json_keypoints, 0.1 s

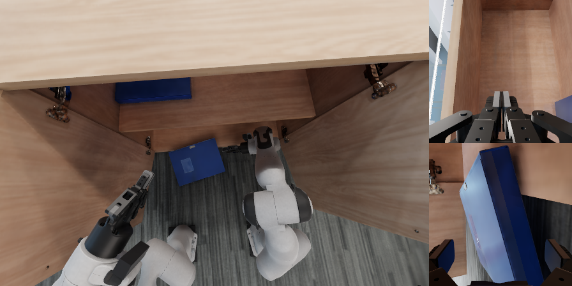R 511 -59 97, -1 93 -37, 0 -37 -93, 85. L 349 184 766, 84 -54 -1, -1 0 -100, 1. Camera 338 31 1148, 21 -2 -98, -7 -100 1
{"right": {"points": [511.6, -170.4, 141.3, 510.9, -39.5, 145.2, 510.8, -78.6, 47.9]}, "left": {"points": [247.9, 248.7, 766.4, 349.0, 184.3, 754.9, 349.1, 184.2, 776.1]}}

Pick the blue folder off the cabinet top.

{"right": {"points": [511.3, -169.0, 138.8, 509.4, -38.2, 144.4, 511.0, -76.0, 46.6]}, "left": {"points": [247.9, 248.9, 766.6, 349.0, 184.4, 755.7, 349.1, 184.4, 775.7]}}
